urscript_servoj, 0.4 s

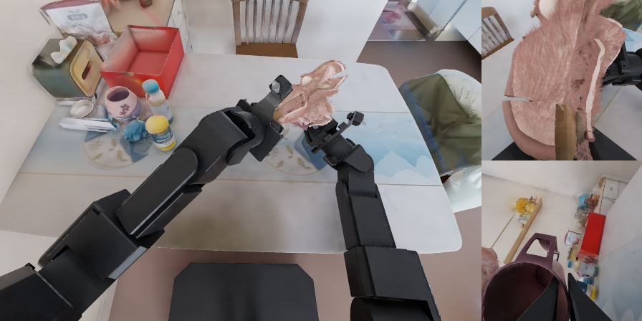R joints -6 4 -4 -80 -92 21 44, 587 -135 168, 74 65 20, 29 -4 -96, 10. L joints 21 -12 -44 113 16 1 -62, 512 -44 221, 62 -57 -54, -73 -67 -14, 29. Torso joints 53. Base. Camera 218 24 573, 50 0 -86, 1 -100 1
servoj([-0.1027, 0.0627, -0.0624, -1.3928, -1.6077, 0.3690, 0.7674]) # right
rq_move(230) # right
servoj([0.3617, -0.2114, -0.7707, 1.9759, 0.2823, 0.0238, -1.0753]) # left
rq_move(182) # left
set_torso([0.053])
set_base([0.000, 0.000, 0.0000])

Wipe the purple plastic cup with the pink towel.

rq_move(255) # right
servoj([0.3621, -0.2949, -0.7167, 1.9623, 0.3535, -0.0117, -1.0226]) # left
rq_move(206) # left
